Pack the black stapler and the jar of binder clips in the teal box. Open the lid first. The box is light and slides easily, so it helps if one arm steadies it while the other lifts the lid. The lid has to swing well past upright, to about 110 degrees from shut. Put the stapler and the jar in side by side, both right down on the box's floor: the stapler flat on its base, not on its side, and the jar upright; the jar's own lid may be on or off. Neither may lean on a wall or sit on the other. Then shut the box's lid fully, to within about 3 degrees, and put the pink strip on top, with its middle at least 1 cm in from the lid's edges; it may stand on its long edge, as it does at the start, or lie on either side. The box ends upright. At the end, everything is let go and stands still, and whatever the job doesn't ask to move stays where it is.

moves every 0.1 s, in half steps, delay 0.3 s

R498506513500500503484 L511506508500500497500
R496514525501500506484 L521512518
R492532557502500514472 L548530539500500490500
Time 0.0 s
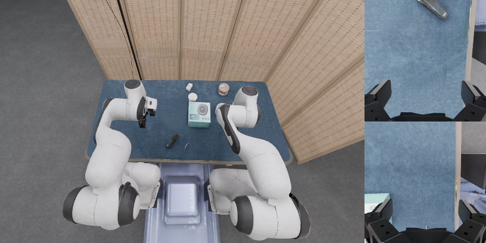C563 R570735360500600495491495400085e561647246 L443734370500600497496497400085e436647254

R487548583502498524481 L573546560499500484500
R481568614500498533469 L600566583497498478500
R480580636499496537475 L618578599495498476500
R481592654498496539476 L633590616494498475500
R481598664500496540485 L640596626492498474500
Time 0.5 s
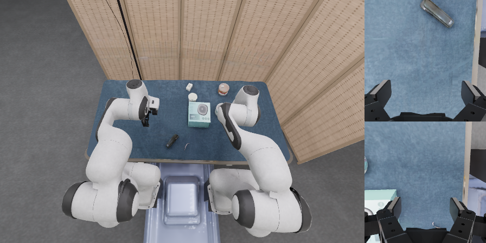C563 R568740371490599500492499400050e563644259 L453738377508600500495501400085e436644264

R482598667499496537494 L644600631493500472500
R486596665501496536500 L644602634493500472500
R486588650500496533500 L637600631493502472500
R488580639501496528500 L629596628495502474500
R492564610501496521500 L613586616497504475500
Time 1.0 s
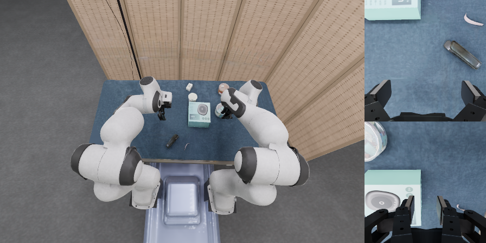C563 R564755397465594502493499400030e567641290 L478753397526597499497500400085e440641292

R493548582501496518500 L602578604499504479500
R494528551500496513500 L577560584500502483500
R495512526498496509500 L559546565500502487500
R496502512497498508500 L537528543502502491500
R496498505497498508500 L521516528502502494500
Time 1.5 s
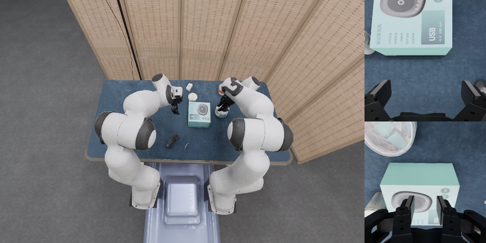C563 R563765413456590504494501400030e566645311 L497766414538592497496499400085e447644316

R496500502498498506500 L512510517
R497502500498498506500 L509508512
R499506502 L508508509
R500506500 L507508508
R502504501 L505510506
